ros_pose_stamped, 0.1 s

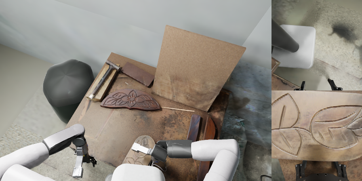R 246 -91 17, 0 1 -100, 90 -43 0, 70. L 192 289 85, -37 -3 -93, -9 100 0, 70. Camera 27 33 1292, 48 0 -88, 5 -100 2
right_pose: {position: {x: 0.2460, y: -0.0912, z: 0.0170}, orientation: {x: -0.846, y: -0.532, z: -0.003, w: 0.004}}
right_gripper: {position: 0.0704}
left_pose: {position: {x: 0.1920, y: 0.2890, z: 0.0848}, orientation: {x: 0.042, y: -0.981, z: 0.010, w: 0.189}}
left_gripper: {position: 0.0704}

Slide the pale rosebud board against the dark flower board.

right_pose: {position: {x: 0.2554, y: -0.0927, z: 0.0180}, orientation: {x: -0.847, y: -0.531, z: -0.002, w: 0.000}}
left_pose: {position: {x: 0.1919, y: 0.2891, z: 0.0847}, orientation: {x: 0.042, y: -0.981, z: 0.010, w: 0.189}}
